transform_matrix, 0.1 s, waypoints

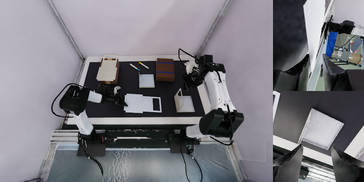R 298 -331 205, 36 17 -92, 44 -90 0, 49. L 233 94 47, -1 -96 -29, 1 -29 96, 18. Camera -101 -15 855, 49 3 -87, 1 -100 -3
right matrix: 0.824 0.438 0.361 0.298 0.402 -0.899 0.172 -0.331 0.400 0.003 -0.917 0.205; gripper: 0.049
left matrix: 1.000 0.011 -0.009 0.233 -0.006 -0.293 -0.956 0.094 -0.013 0.956 -0.293 0.047; gripper: 0.018

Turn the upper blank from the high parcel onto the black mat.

right matrix: 0.744 0.606 0.281 0.296 0.592 -0.793 0.146 -0.272 0.311 0.058 -0.949 0.196; gripper: 0.063
left matrix: 0.998 0.047 -0.038 0.229 -0.004 -0.577 -0.816 0.098 -0.061 0.815 -0.576 0.018; gripper: 0.026
